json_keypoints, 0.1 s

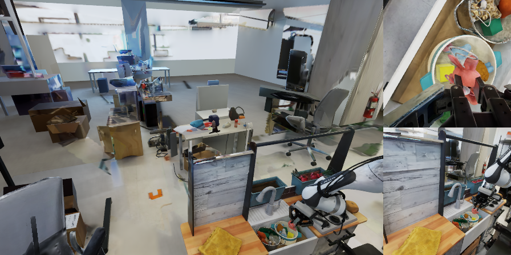R 582 -90 31, 8 32 -94, 82 52 25, 20. Camera 4 646 972, 89 -21 -41, -23 -97 0
{"arm": {"points": [572.6, -128.9, 144.2, 565.6, -100.5, 26.1, 598.0, -79.8, 35.9]}}

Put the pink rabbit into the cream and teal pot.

{"arm": {"points": [584.9, -125.9, 140.4, 587.8, -93.5, 24.4, 604.1, -83.1, 29.5]}}
